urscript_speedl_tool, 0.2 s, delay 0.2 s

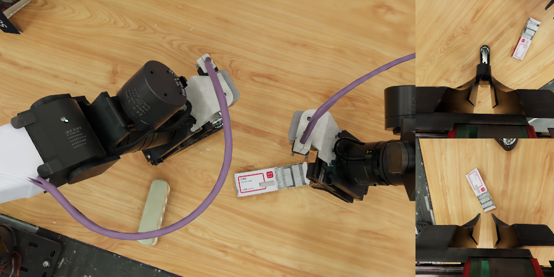R 169 700 62, -60 79 6, 29 15 94, 23. L -44 660 130, 51 81 29, 48 0 -87, 28. Camera 759, 0 99 17, 100 0 0

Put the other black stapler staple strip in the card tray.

speedl(in_tool([-0.026, 0.024, -0.019, -0.35, -0.11, 0.59]), a=5) # right
rq_move(207) # right
speedl(in_tool([0.015, -0.001, 0.058, 0.02, -0.60, -0.03]), a=5) # left
rq_move(206) # left
